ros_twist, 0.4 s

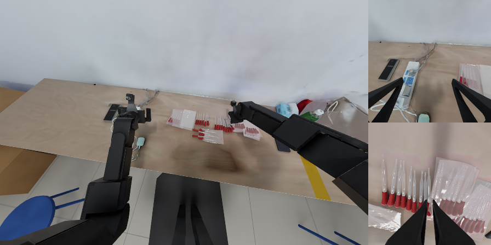R 568 -293 39, 3 -1 -100, 13 -99 1, 11. L 552 274 197, 84 9 -54, 3 -99 -13, 99. Base. Camera 219 25 643, 50 1 -87, 1 -100 -1

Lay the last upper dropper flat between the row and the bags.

right_twist: {linear: {x: -0.028, y: -0.002, z: -0.023}, angular: {x: 0.00, y: 0.05, z: 0.00}}
right_gripper: {position: 0.012}
left_twist: {linear: {x: 0.000, y: 0.000, z: 0.000}, angular: {x: 0.00, y: 0.00, z: 0.00}}
left_gripper: {position: 0.099}
cmd_vel: {linear: {x: 0.000, y: 0.000}, angular: {z: 0.000}}
